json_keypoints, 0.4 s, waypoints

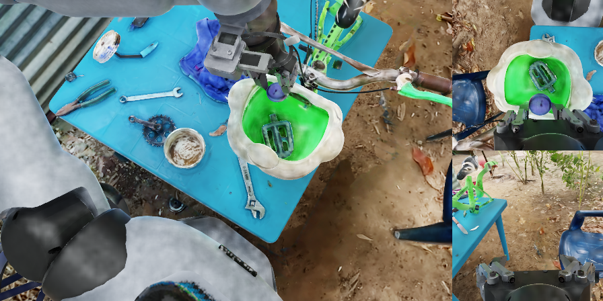R 293 -450 314, 75 32 -58, 38 -93 -2, 90. L 380 114 413, 11 -26 -96, -23 93 -28, 37. Camera 114 22 1036, 20 15 -97, 61 -80 0
{"right": {"points": [203.0, -488.3, 383.3, 272.5, -398.8, 315.5, 314.0, -500.4, 312.9]}, "left": {"points": [366.4, 145.4, 528.0, 373.6, 140.4, 404.9, 386.7, 86.9, 421.2]}}

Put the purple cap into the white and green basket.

{"left": {"points": [347.6, 84.4, 515.1, 364.1, 88.8, 393.9, 368.8, 42.3, 402.2]}}
